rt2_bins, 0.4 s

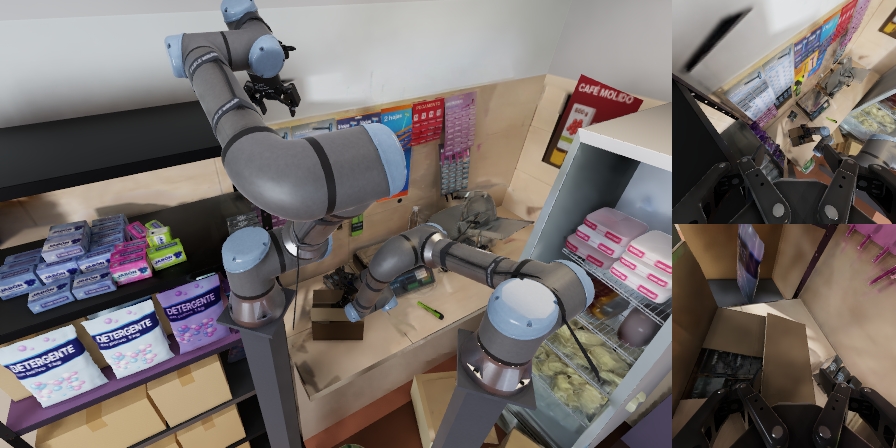R 529 233 -497, 9 63 -77, 90 27 33, 88. L 369 364 406, 46 -1 -89, 1 -100 2, 88. Camera -538 -82 748, 77 23 -60, 29 -96 0

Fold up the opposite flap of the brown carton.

0 136 127 141 128 129 128 0 128 128 128 128 128 128 0
